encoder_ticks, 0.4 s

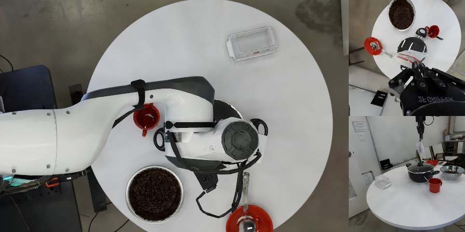R joints 4 25 -14 -91 7 115 -29, 667 -94 368, -1 1 -100, -29 96 1, 9. Camera 547 -76 1386, 2 7 -100, 98 -22 1
2092,2328,1885,1009,2123,3358,1722,9

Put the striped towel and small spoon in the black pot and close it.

2110,2386,1901,974,2132,3458,1736,0
